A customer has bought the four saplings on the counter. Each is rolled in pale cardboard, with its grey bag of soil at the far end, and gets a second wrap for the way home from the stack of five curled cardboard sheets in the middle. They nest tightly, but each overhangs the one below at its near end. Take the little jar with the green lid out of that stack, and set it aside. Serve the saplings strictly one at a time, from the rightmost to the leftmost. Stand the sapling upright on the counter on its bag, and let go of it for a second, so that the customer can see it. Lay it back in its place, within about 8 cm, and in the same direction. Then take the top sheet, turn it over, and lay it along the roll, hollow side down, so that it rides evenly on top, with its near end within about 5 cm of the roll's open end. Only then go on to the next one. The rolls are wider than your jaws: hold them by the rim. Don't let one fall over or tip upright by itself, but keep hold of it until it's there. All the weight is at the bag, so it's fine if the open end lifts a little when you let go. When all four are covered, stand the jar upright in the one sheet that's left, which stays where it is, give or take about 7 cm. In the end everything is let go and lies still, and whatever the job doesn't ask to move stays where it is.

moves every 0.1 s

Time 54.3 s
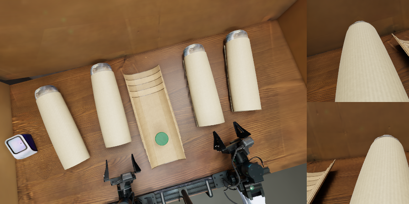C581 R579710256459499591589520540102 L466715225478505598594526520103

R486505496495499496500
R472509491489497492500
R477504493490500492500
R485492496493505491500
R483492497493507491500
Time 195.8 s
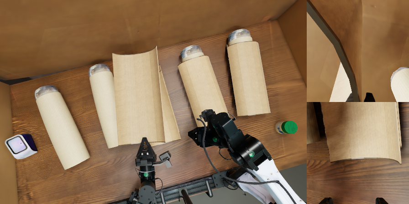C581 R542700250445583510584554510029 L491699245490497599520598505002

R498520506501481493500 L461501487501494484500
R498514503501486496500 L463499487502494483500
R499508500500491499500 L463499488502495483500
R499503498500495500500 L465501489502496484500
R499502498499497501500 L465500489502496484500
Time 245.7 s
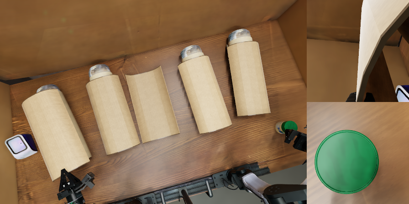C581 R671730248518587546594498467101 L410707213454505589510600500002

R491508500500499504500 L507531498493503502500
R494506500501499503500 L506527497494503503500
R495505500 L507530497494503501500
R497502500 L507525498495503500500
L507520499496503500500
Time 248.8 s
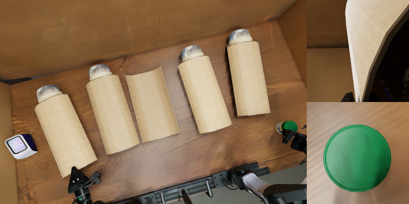C581 R668732248514587547595502468101 L413728212457520588512598484011

L497493500501499504500
L495490501501500505500
L495492500501500504500
L496494500
L497494501
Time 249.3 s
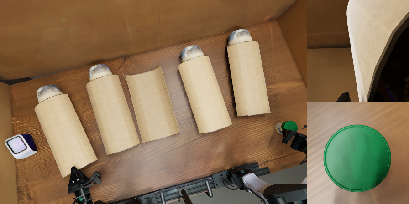C581 R668732248514587547595502468101 L413727212457518588510598484013

L497504502499499501510
L496514502497498500510
L496522502495498498519
L497525502494497498515
L497522502494498499525
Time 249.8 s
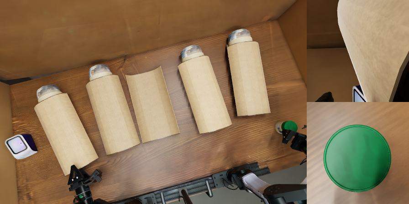C581 R668732248514587547595502468101 L412733213457522588512598481042

L497521501494498499519
L498515500495498500526
L497508500497498501518
L497503500498498502508
L498503500
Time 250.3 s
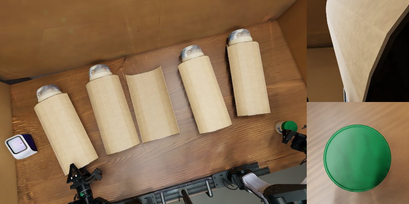C581 R668732248514587547595502468101 L412736213456525586513597479073

L499503500
L499503499
L504502490498499498500
L509500481498499496500
L513494475499499495500
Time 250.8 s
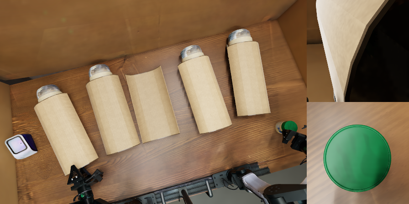C581 R668732248514587547595502468101 L413738210455531584520595476073

L516489474500500497500
L514469485
L510448494502504502500
L501426500503504507500
L494417500503503509500
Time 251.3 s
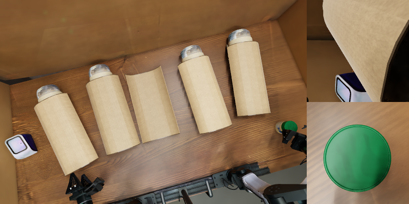C581 R668732248514587547595502468101 L417725204457535583526593474073

L497442500502502507500
L498468500502502505500
L500488500502501502500
L501492500
L501492500
L501492500
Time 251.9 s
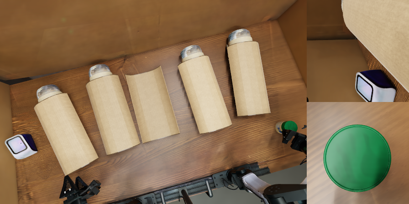C581 R668732248514587547595502468101 L416715204456533584522594475073

L501493500
L500493500
L500495500
L500497500
hold
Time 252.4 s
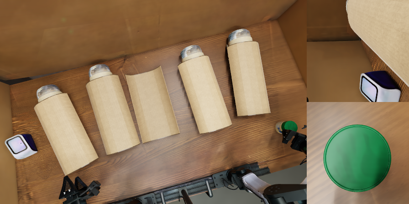C581 R668732248514587547595502468101 L417713204456531585520595476073

hold
hold
R503511507
R506523513
R506534518499500501495
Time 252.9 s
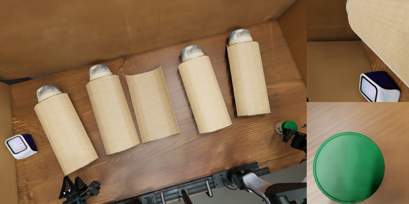C581 R671735250516586548595500469100 L417713204457531585521595476073

R503539519498501503495
R503537520498501503493
R504536519498502502500
R502525513499502502490
R499514506499502502490
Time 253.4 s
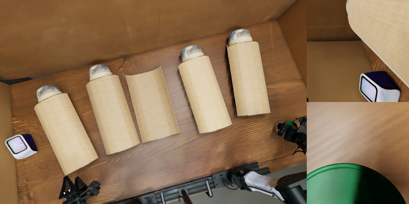C581 R673748257515587547595501469086 L417713204457531585521595476073

R499505503499502501490
R500502503500501501490
R499502503500501501490
R499502504500501500490
R500502503500501500490
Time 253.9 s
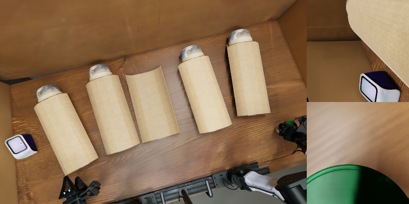C581 R672748258514587547595501469067 L417713204457531585521595476073

R500502501499501500490
R501502499499501500490
R501502499499500500490
R500502499499500500495
R500502499500500500495
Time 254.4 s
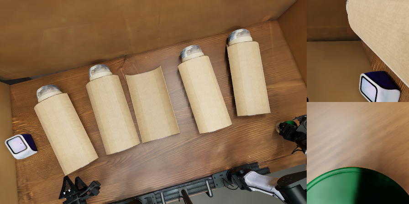C581 R672748258515587548595501468064 L417713204457531585521595476073

R500479500500500500495
R500455500499500501505
R501433502
R507415509505499493500
R512425514509499489500
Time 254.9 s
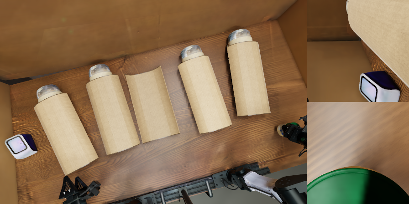C581 R670737255509591541594506467064 L417713204457531585521595476073

R502430515509497490500
R487436512506496494500
R475433514506494494500
R471429518508493492500
R466438517508493492500
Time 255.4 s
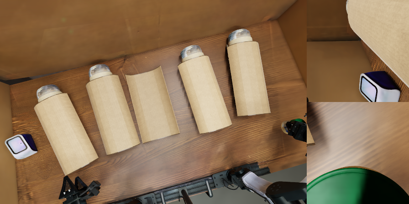C581 R661720259507590542596505473064 L417713204457531585521595476073

R464450515508494494500
R463458513507495495500
R461463511506495496500
R458467510506494496500
R457470508506494497500
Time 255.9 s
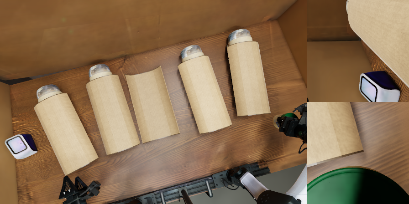C581 R645711264506589545599502483064 L417713204457531585521595476073

R469476504505496498500
R468482501504496499500
R464485501503495499500
R454484502503494499500
R467484500504496499500
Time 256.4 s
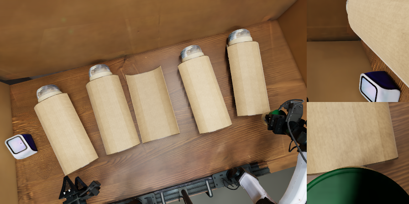C581 R631708267502589546600502493064 L417713204457531585521595476073

R468486498504497499500
R464489498503496500500
R455488499503493500500
R468488497504496500500
R469489496504496500500
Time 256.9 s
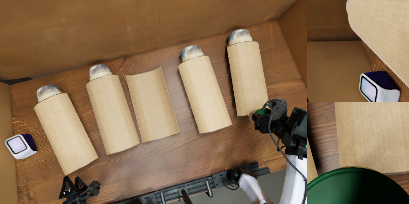C581 R617707269498589546600501501064 L417713204457531585521595476073

R465490496503496500500
R457489497504493500500
R470489496504496500500
R471489494504497500500
R467489495504496500500
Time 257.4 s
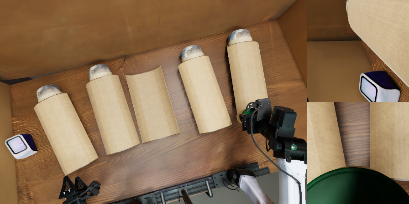C581 R602707269494589545599501511064 L417713204456531585521595476073

R459490495504494500500
R472489495504497501500
R473489494504498501500
R469489494504497501500
R460489494504494501500
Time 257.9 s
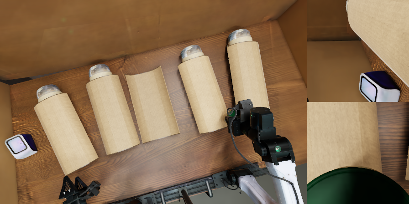C581 R586707267489589544598501522064 L417713204456531585521595476073

R473489496504497501500
R474489497504497501500
R469489498505497501500
R460488498505495501500
R472487501505497502500
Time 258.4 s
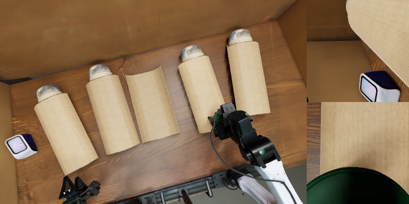C581 R572709264486590541595500531064 L417713204456531585521595476073

R473485503505498502500
R467483505507498503500
R457482505507496504500
R470482505506498504500
R471482507506499504500
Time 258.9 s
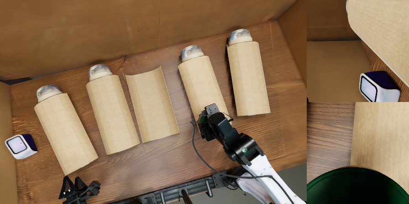C581 R560711263484590540593500537064 L417713204456531585521595476073

R466482509507498504500
R457484509507496504500
R470484507506498504500
R470484508506499504500
R465483511506499504500
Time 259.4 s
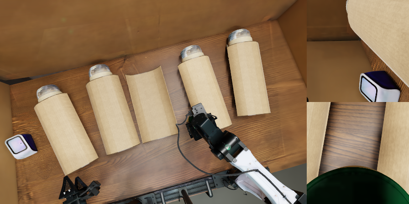C581 R546714264483590540591499542064 L417713204456531585521595476073

R455485512506497505500
R468485509505498504500
R469485509505498504500
R464484511506498505500
R455486512506497505500
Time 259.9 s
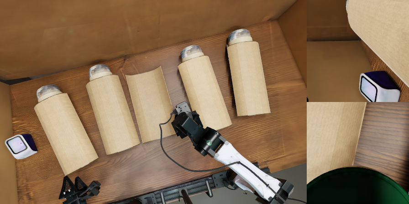C581 R533716266481590539589499545064 L417713204456531585521595476073

R467486509505498504500
R467487510505499505500
R464487512505498505500
R457489512505498505500
R459498510505497504500
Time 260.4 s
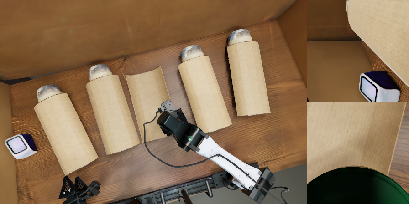C581 R517722269479590538587499549064 L417713204456531585521595476073

R461503510505497505500
R469500509505498505500
R475505508504499504500
R476509508504499505500
R480507508504499504500
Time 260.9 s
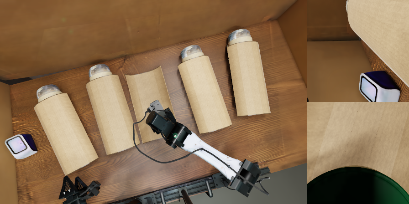C581 R507731271476589539586500552064 L417713204456531585521595476073

R488515504503499502500
R494520502
R497522501
R500516499
R500511500
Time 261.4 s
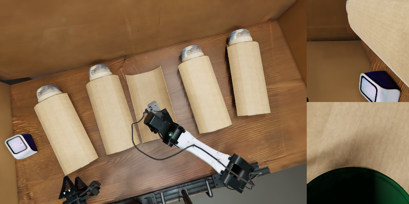C581 R504742271475589539585500552064 L417713204456531585521595476073

R499506501
R499506501
R500506501
R499504501
R498502501
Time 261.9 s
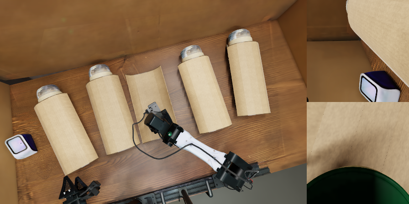C581 R505747271475588540585500552064 L417713204456531585521595476073

R498501501
R499502501
R500504500
R501504499
R501503499
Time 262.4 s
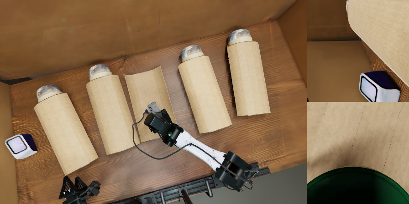C581 R504748272474587541585501552064 L417713204456531585521595476073

R502503498
R502503498
R502503498
R502503498
R502503498
R502503498
R502503498
R502503498
R502503498
R502503498
R502503498
R502503498499500499528
R502503498499500499528
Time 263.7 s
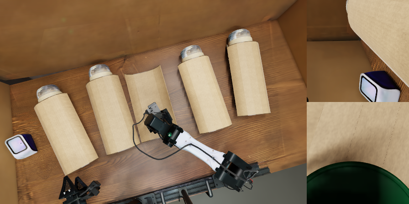C581 R504749271475588541585500552083 L417713204456531585521595476073

R500500500500500500516
R497493502
R497493502
R497493502
R505473492
R513453483
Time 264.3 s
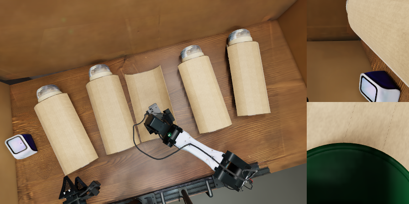C581 R507750269478589539585498552092 L417713204456531585521595476073

R521435478502500504500
R524424480504500507500
R533430481503501506500
R539440481502501503500
R542446481501501503500
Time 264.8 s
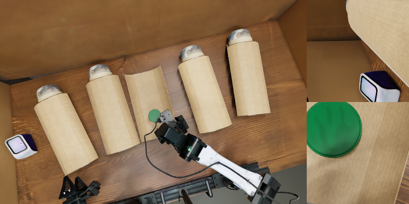C581 R520725259476589540585499553092 L417713204456531585521595476073

R543446482502500503500
R529462490502500503500
R514479497502500503500
R505495500
R505499501
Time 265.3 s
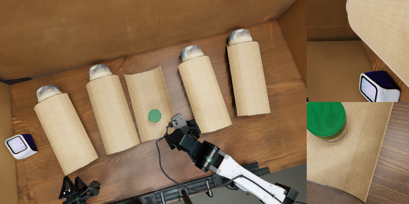C581 R528713256474587542585500552092 L417713204456531585521595476073

R505499501
R505499501
R503499500
R502498499
R501497499
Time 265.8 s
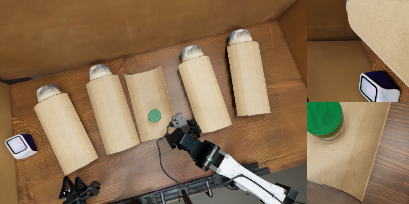C581 R529714256475587542585500552092 L417713204456531585521595476073

R501497499
R500497500
hold
hold
hold
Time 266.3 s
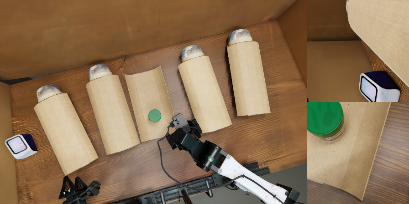C581 R529713256474587542585500552092 L417713204456531585521595476073

hold
hold
hold
hold
hold
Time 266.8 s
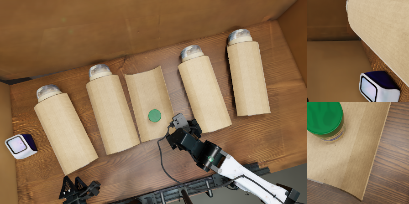C581 R529713256474587541585500552092 L417713204456531585521595476073

hold
hold
hold
hold
hold
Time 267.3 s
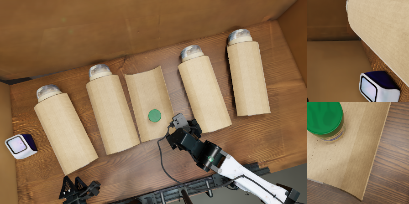C581 R529713256474587541585500552092 L417713204456531585521595476073

done
